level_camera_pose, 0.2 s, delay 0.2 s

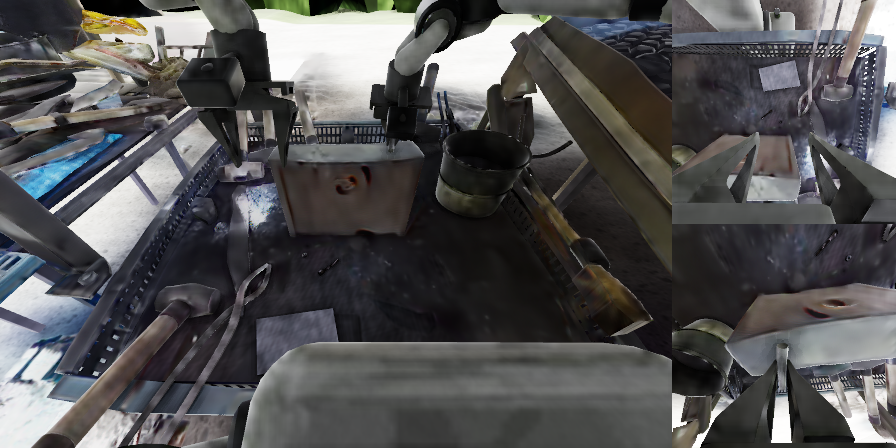R 111 235 454, 1 99 14, -99 -1 15, 11. L -105 175 288, 0 96 -27, -100 0 1, 60. Base. Camera 977, -1 73 68, 100 1 0
R528559363501599514401499515011 L474544322500596473400500501060 B500500500

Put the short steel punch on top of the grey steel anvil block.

R528562364501599514401499515000
